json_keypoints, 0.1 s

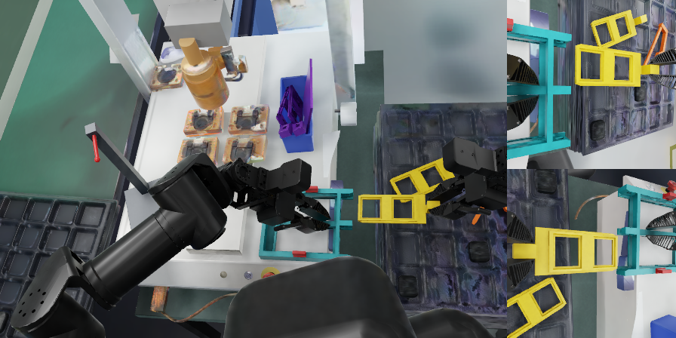R 331 -294 53, 20 50 -84, 93 -36 1, 16. L 378 -78 38, -23 -60 -77, -93 37 -1, 11. Camera -1 -9 967, 50 3 -86, -25 -95 -18
{"right": {"points": [306.0, -354.4, 154.1, 313.8, -287.7, 53.0, 347.3, -300.8, 53.3]}, "left": {"points": [405.5, -6.8, 130.2, 363.5, -72.7, 37.8, 392.1, -84.2, 38.2]}}

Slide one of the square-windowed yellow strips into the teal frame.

{"right": {"points": [310.0, -348.6, 151.3, 323.9, -283.2, 51.1, 342.6, -290.4, 51.0]}, "left": {"points": [405.5, -6.8, 130.2, 368.5, -74.7, 37.9, 387.1, -82.2, 38.1]}}
